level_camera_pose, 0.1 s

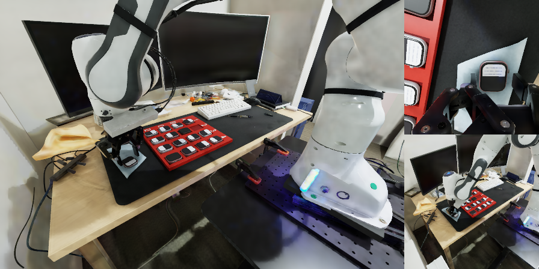R -244 340 410, 1 100 0, -61 0 -79, 56. Camera 368, 0 52 86, 100 -1 0
R439585353501600500439500421056

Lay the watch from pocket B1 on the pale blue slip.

R442579358500600500447500415056
